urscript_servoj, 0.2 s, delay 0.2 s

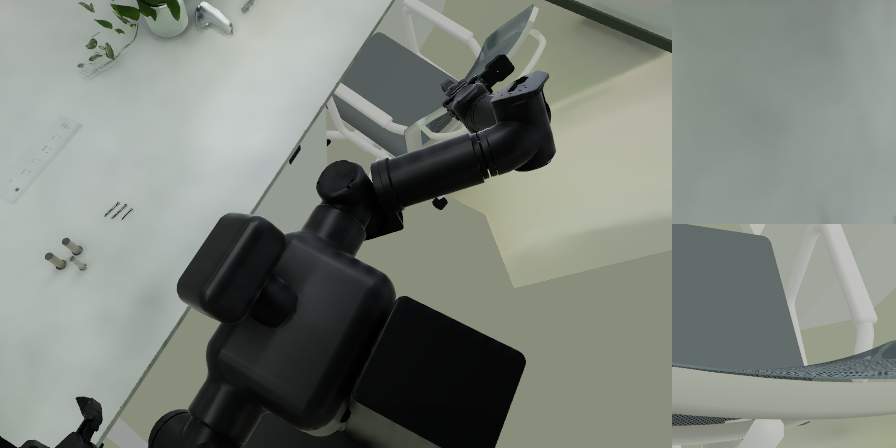R joints 114 -31 -60 -112 -160 -13 -5, -22 -792 107, 30 -59 -75, -86 17 -48, 35. L joints 30 17 37 -149 15 64 -36, 369 346 111, 77 -21 -61, -25 -97 2, 108. Camera -170 139 1272, 19 -35 -92, -88 -48 0
servoj([1.9946, -0.5489, -1.0470, -1.9598, -2.7846, -0.2248, -0.0816]) # right
rq_move(172) # right
servoj([0.5196, 0.2931, 0.6535, -2.5932, 0.2599, 1.1204, -0.6351]) # left
rq_move(0) # left

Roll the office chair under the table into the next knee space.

servoj([1.9531, -0.5969, -1.0813, -1.8940, -2.7670, -0.1842, -0.1097]) # right
rq_move(255) # right
